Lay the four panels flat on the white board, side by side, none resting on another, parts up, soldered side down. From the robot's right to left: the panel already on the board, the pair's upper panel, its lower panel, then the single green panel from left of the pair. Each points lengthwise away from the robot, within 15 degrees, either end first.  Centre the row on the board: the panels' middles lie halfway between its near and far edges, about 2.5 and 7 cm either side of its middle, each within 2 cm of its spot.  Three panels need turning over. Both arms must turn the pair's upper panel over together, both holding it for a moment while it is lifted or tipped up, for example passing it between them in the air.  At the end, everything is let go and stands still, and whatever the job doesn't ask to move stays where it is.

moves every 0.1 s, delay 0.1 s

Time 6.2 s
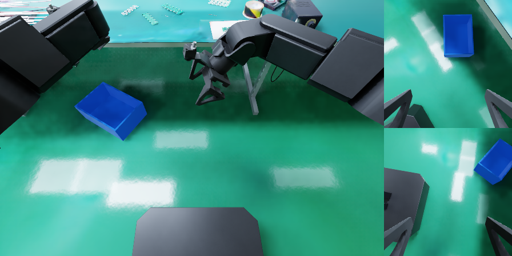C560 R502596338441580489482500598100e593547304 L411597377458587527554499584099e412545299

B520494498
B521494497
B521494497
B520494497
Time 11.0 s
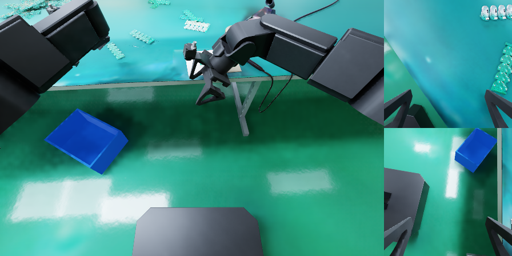C560 R502596337441580489482500598100e593547303 L411597376458587527554499584099e412545298

B520494498
B520495498
B520495498
B520495498
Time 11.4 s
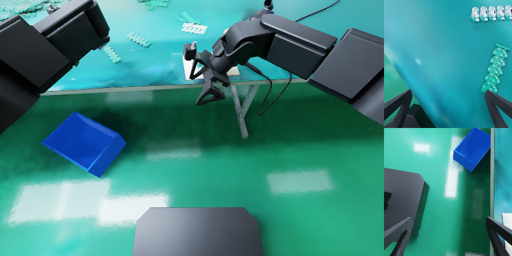C560 R502594337441580488481500598100e592545304 L410595376458587527553499585099e412543298

B520494497
B520494497
B520494497
B520494498
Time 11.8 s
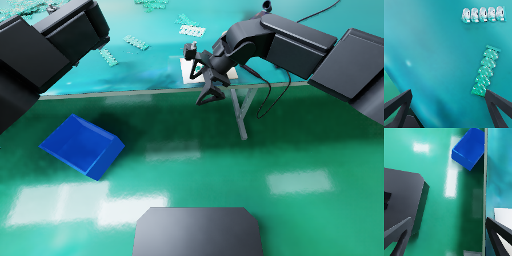C561 R501598337441580489482500598100e592549303 L409598376458587527553499585099e411547298

B521494498
B521494498
B521495498
B521495497
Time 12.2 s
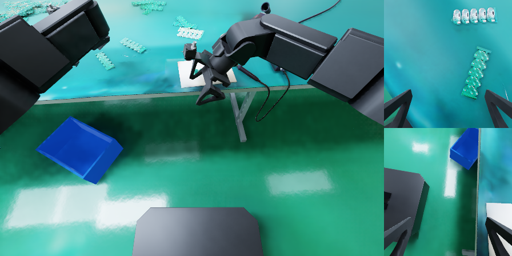C561 R504597337441580488481500598100e594548304 L412597376458587527553499585099e414546298

B520495497
B520494497
B520494498
B520494498
